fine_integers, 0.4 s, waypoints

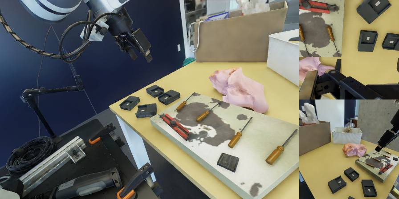R 533 90 249, 35 2 -94, -6 100 0, 87. Camera 294 -361 377, 39 78 -49, 81 -55 -22
53284,9031,24897,-829,27839,204,8681

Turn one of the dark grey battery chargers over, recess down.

62652,13446,10303,99,27427,-49,8682
